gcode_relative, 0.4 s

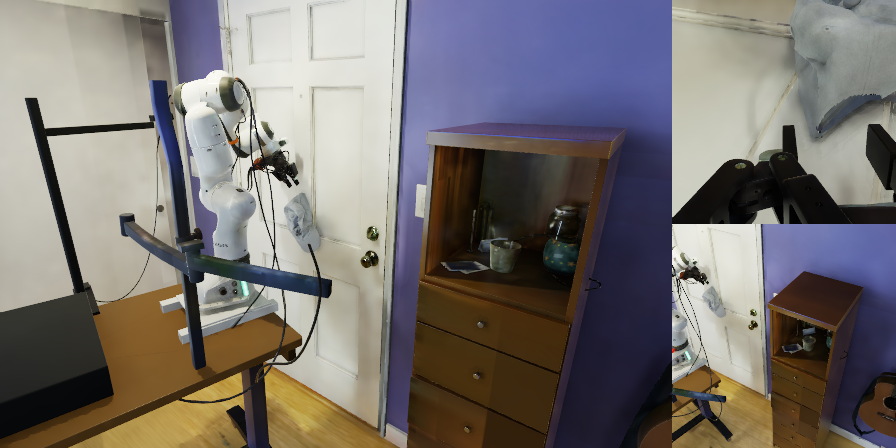R -299 435 -302, 22 45 -87, -91 -24 -35, 46. Camera 1202 -466 77, -75 58 -31, 61 79 0

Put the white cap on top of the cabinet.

G91 G1 X-5.2 Y1.8 Z-0.3 A0.7 B-0.3 C0.5 S45.9
